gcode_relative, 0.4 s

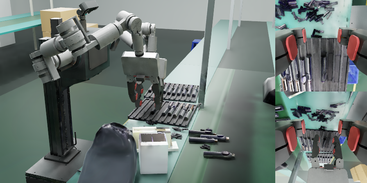R 437 -158 225, -1 37 -93, -100 -6 -1, 106. L 396 13 112, 1 -21 -98, -100 6 -2, 105. Camera 935 -1681 852, -32 88 -34, 94 34 0

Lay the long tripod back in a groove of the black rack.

M2
